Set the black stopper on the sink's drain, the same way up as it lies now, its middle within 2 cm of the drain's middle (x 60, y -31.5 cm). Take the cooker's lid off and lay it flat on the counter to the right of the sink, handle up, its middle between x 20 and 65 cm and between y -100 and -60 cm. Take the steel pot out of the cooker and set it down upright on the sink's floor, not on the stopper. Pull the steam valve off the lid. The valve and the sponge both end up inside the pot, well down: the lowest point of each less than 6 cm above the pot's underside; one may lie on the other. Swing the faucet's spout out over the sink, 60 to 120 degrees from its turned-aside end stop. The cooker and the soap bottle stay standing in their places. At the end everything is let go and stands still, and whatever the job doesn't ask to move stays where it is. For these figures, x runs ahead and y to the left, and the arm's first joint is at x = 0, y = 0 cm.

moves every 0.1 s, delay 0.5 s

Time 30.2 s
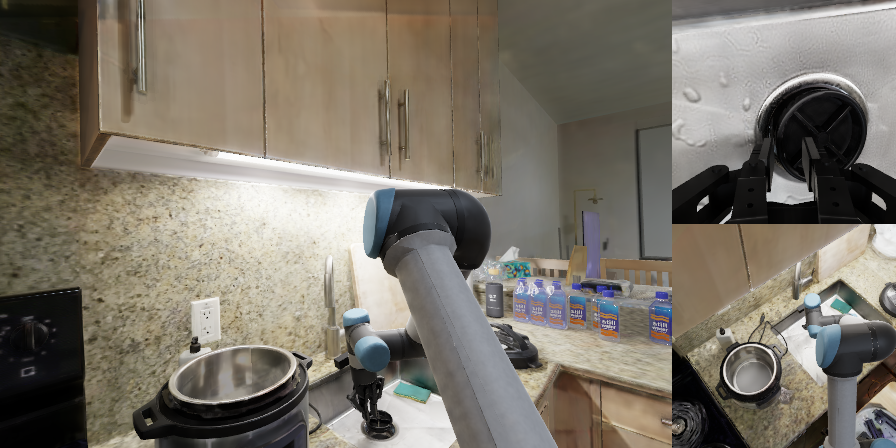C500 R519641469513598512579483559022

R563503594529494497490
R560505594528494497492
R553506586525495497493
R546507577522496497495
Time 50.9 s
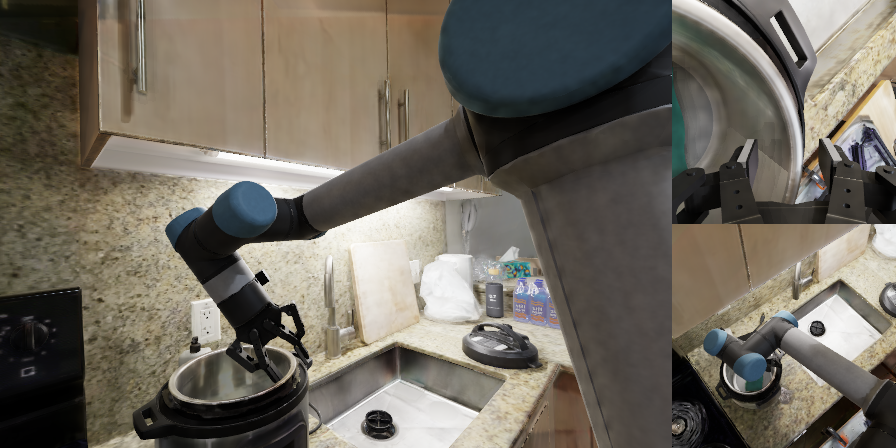C500 R476565378554584507583445512044

R500499500500500500478
hold
hold
hold
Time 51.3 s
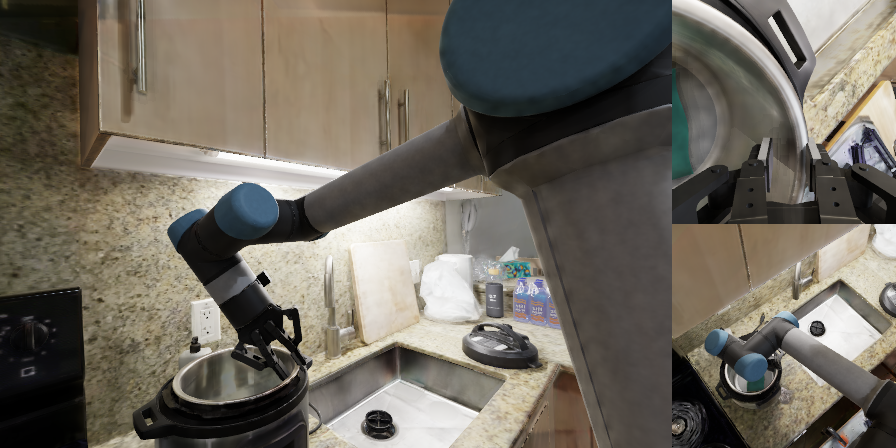C500 R477565378554584507583445512022

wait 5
R500496499500500503490
R500493499499500506490
R500489499498500513490
R500486500497500518490
R500484500497500523490
R500483500496500526490
R499483500496500528481
R499483500496500528482
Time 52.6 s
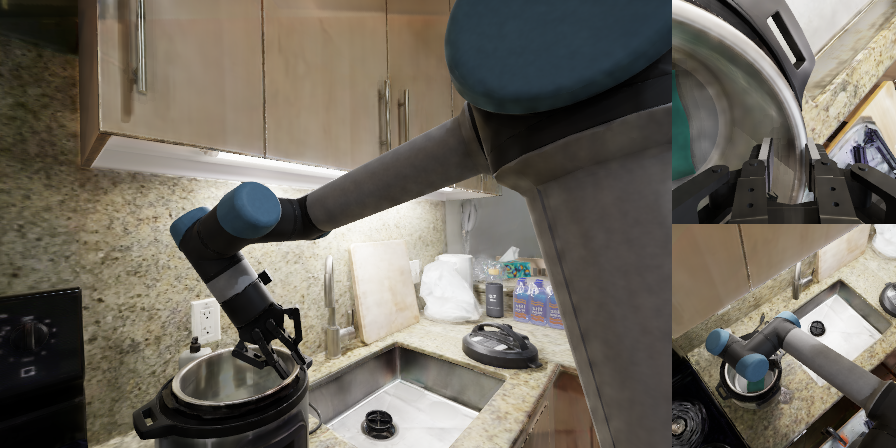C500 R477564378552585507584447512021

R498480499496500529484
R497477499496500529485
R496473499496500529486
R495469499496500528487
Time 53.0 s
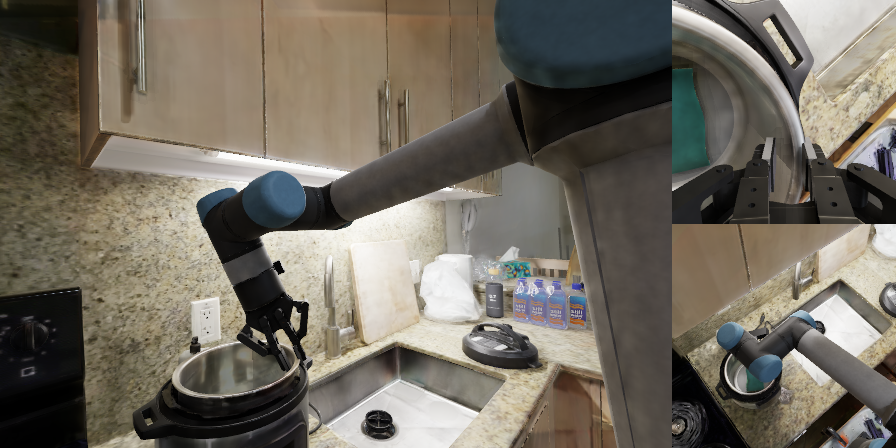C500 R477561378537593505592463513017

R495458500497500527488
R495448500497500526489
R496433500498500521489
R497421499498500516489
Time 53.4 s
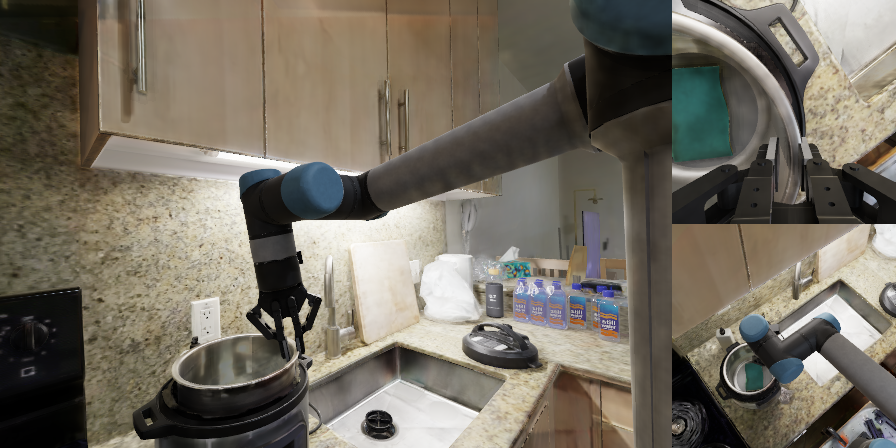C500 R477557378513599501598487513013

R500412497499500510490
R503407494500500506490
R508413495500499503490
R511421496
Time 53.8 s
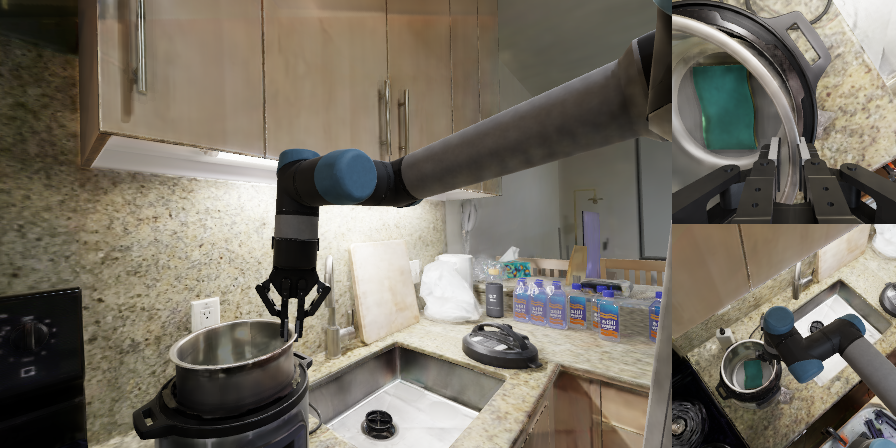C500 R476547378488599498598512513011

R521440507500495501490
R530456518500493501490
R545472536500488501491
R558483551500484501491
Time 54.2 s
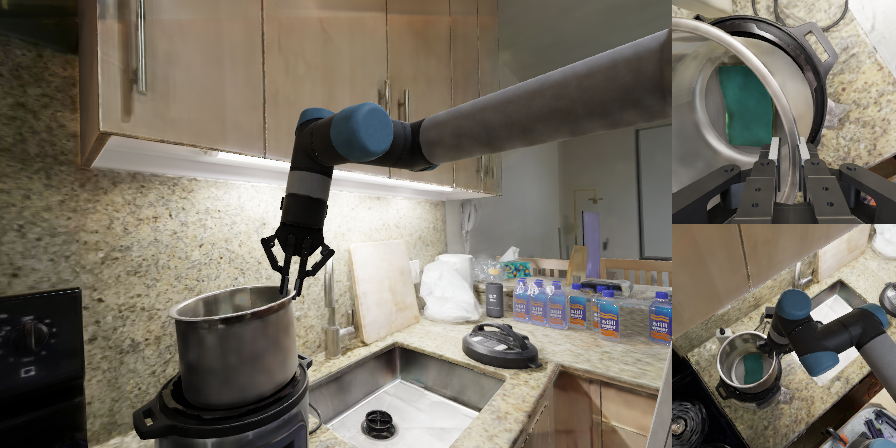C500 R476529378481598497597519513010

R572490565500481501491
R581495574500478501491
R587501581500477501491
R591506584500477501491
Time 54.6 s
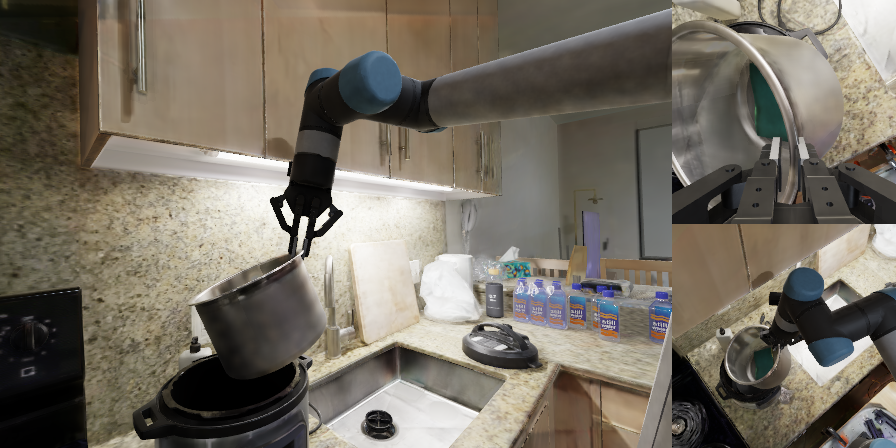C500 R481514379480598496597520516009

R591518584500478501491
R590528584500479500491
R586544580500481500491
R583557577500483500491
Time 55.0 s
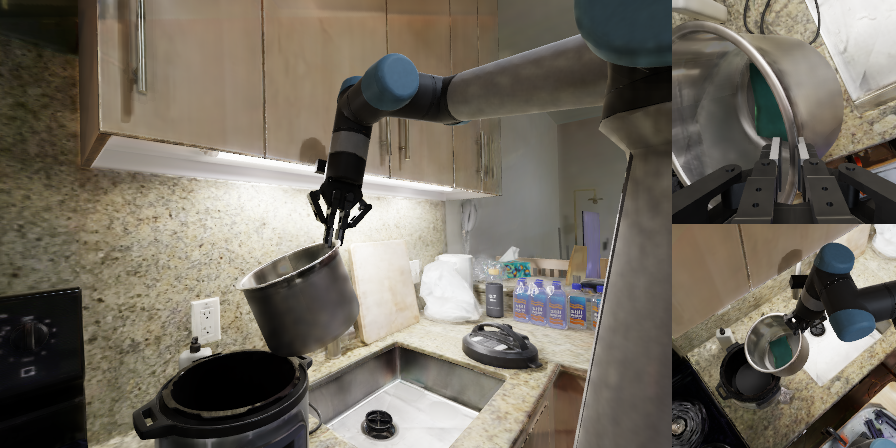C500 R497512393481598493593520530009

R577571572500486500491
R572581568500489501491
R568589565500490501491
R565593563500491501491
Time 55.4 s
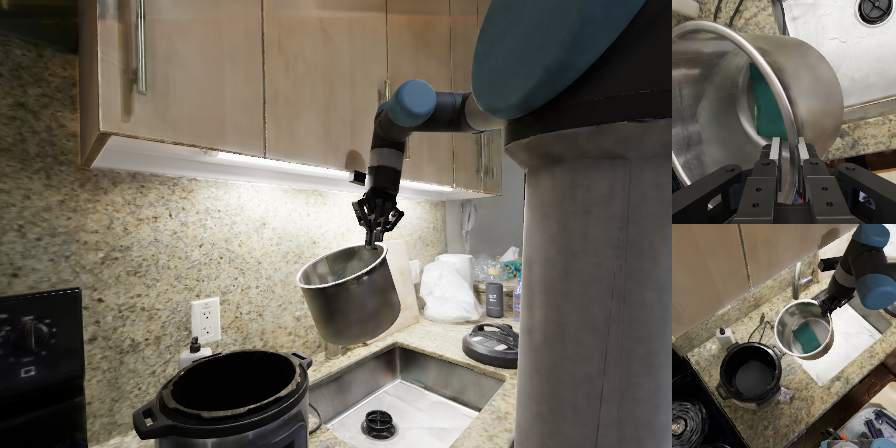C500 R521517415482598489585520549009

R564595561500492500491
R563597560500492500491
R562598559500493500491
R560599558500493500491
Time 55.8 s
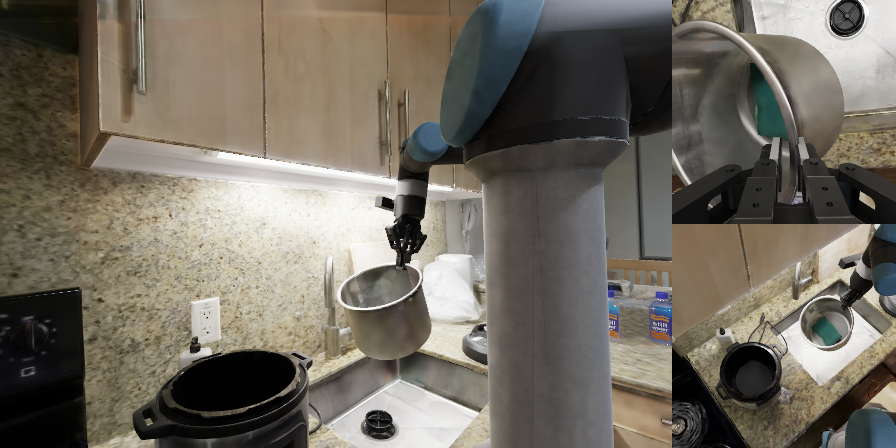C500 R538531431484598488579520557009

R553598552500494500491
R546597545499495500491
R535589535499496500491
R526581526
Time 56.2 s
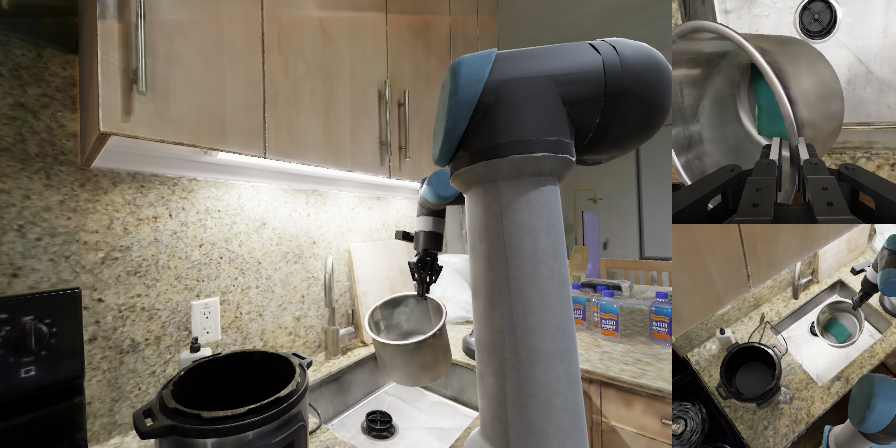C500 R554553445484598487575520563009

R518565518
R511552512
R506535507
R503522504
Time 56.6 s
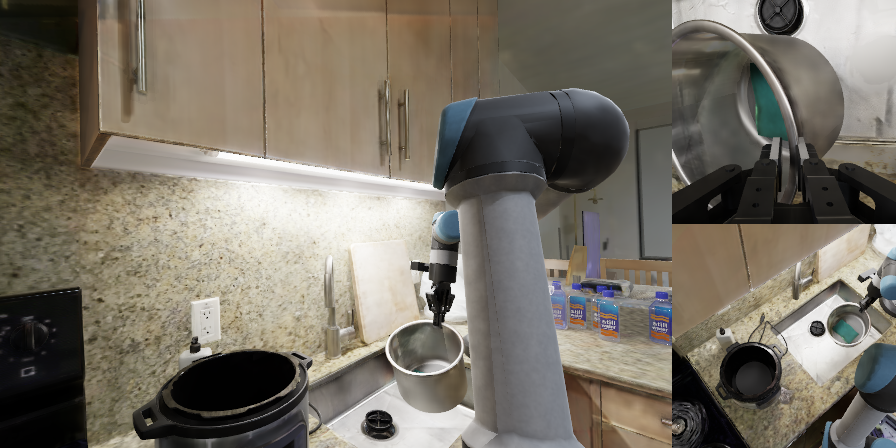C500 R567577458485598486572520567009

R501512503
R500507502
R499504502
R499502501
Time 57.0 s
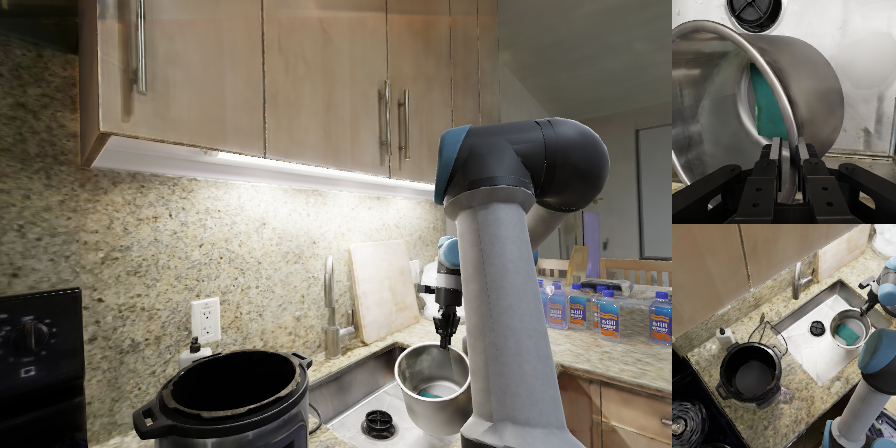C500 R573594463486598485570521568009

hold
hold
hold
R499498501
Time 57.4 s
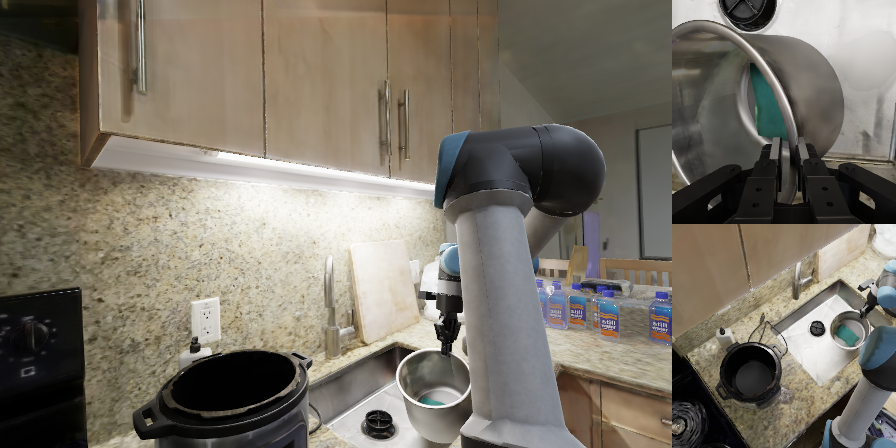C500 R573597463485598485570521568009

hold
hold
hold
hold
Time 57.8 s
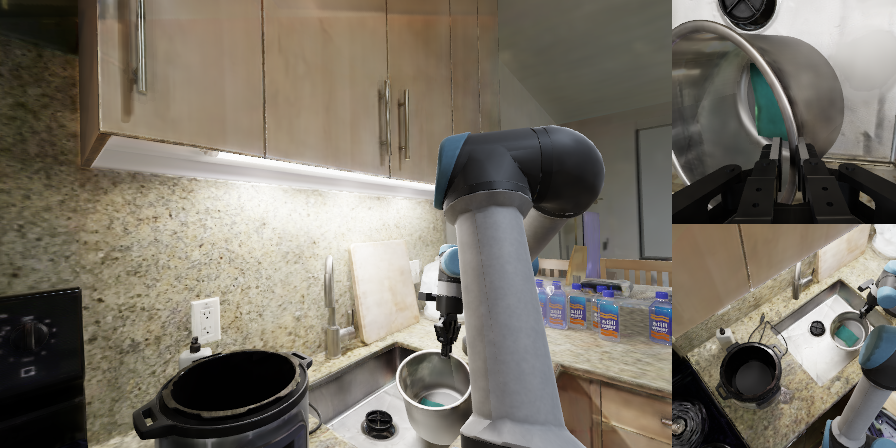C500 R573597464485598485570521568009

hold
R497509496
R493517493
R497525496
R501530500
R510531509501500500491
R518531517501500499491
R524531522502500498491
R528530526503500497491
R530532527503500497491
R530533527503500497490
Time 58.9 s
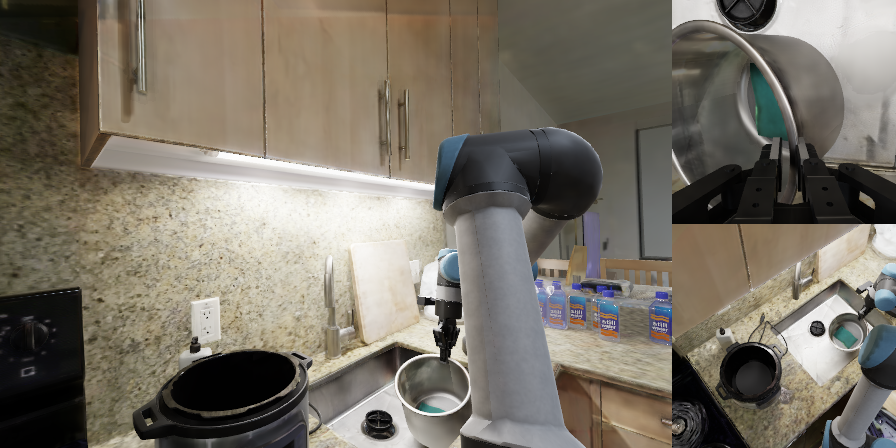C500 R572602463485598485570521568009

R528532524503500497490
R525530521502500497490
R518522514
R513516509
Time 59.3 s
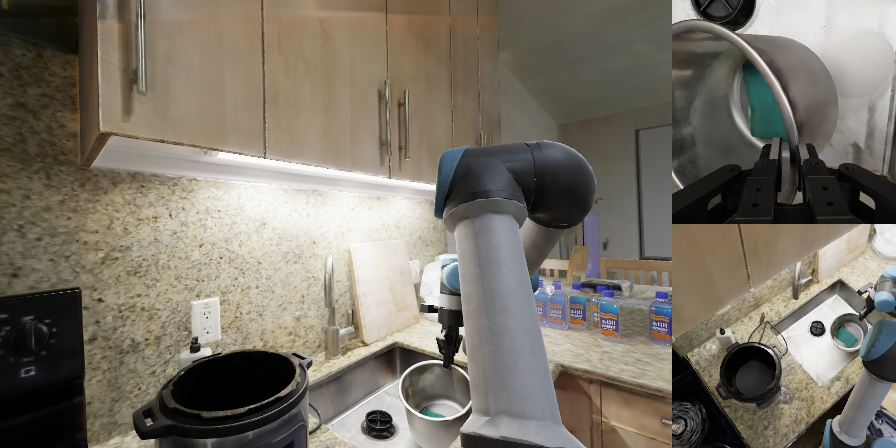C500 R576608468487598487571519568010

R509510505501500499521
R506506502500500500521
R505504501500500500521
R504503500500500500521
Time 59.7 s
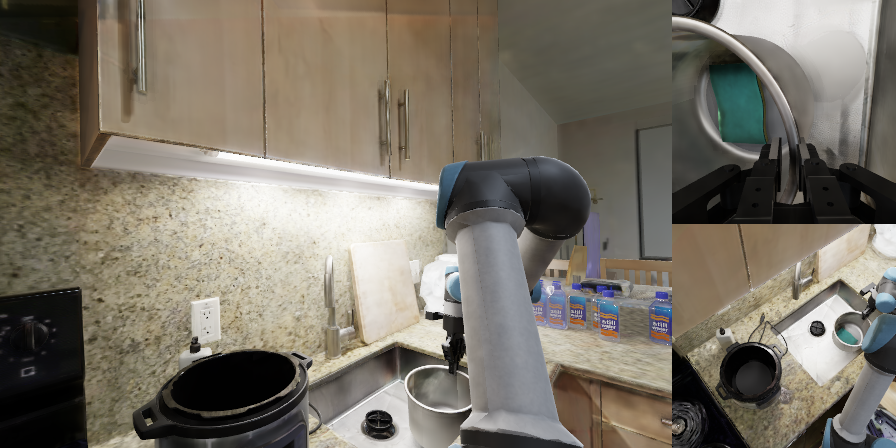C500 R583616475489599490571515569011

R503503500500500500518
R502502499
hold
hold
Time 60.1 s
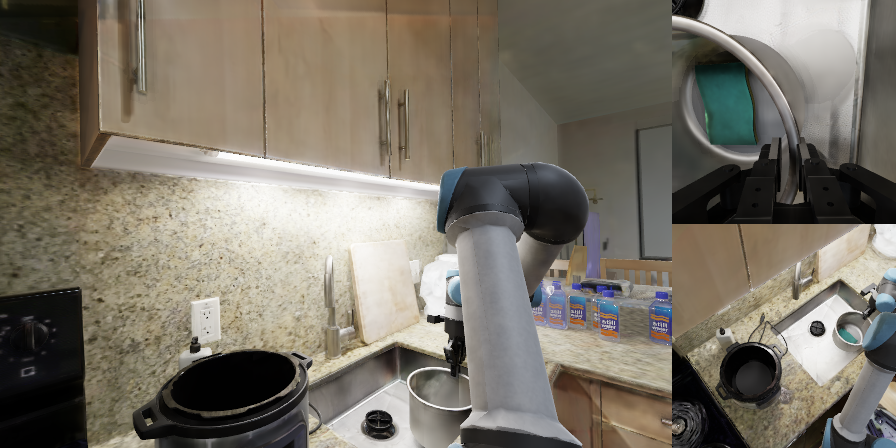C500 R584618476490599490571514569014

hold
hold
hold
hold
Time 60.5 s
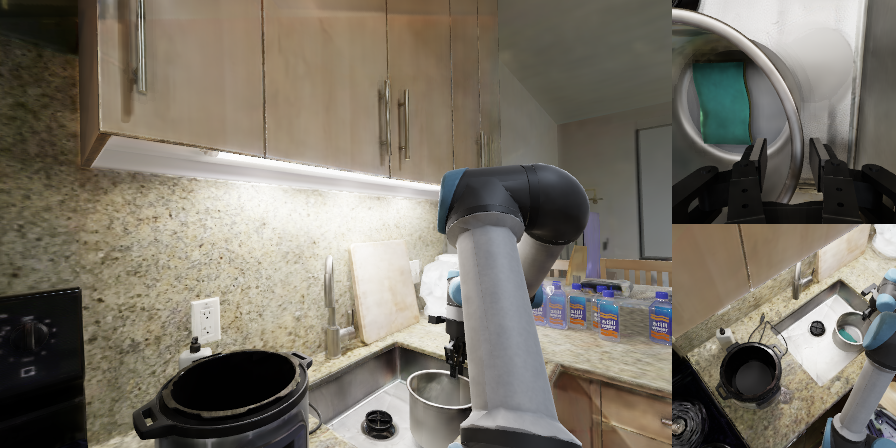C500 R585618476490599490571514569031

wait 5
R500490502
R501481503
R508462506501503499500
R514445509502505498500
R528429514504512495510
R540418519505517493510
R553415525506521492516
R562415530507522491516
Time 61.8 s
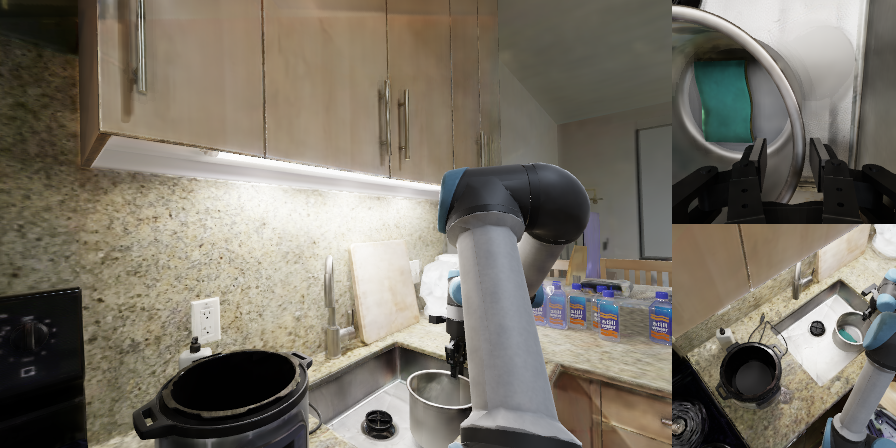C500 R585617476490599490571515569032

R573427538506520492512
R581439545505517493509
R588457551504512495505
R592474556502508497500
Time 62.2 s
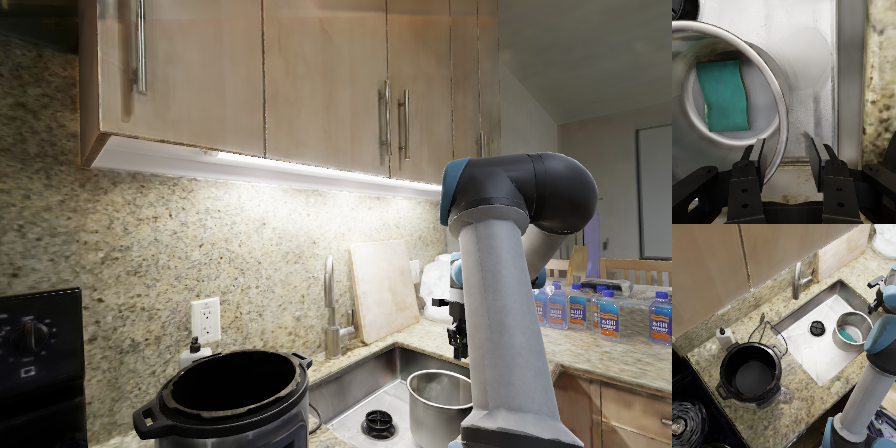C500 R592600479493600493578510562037

R591488557501504498500
R590497558
R580505552
R570510547
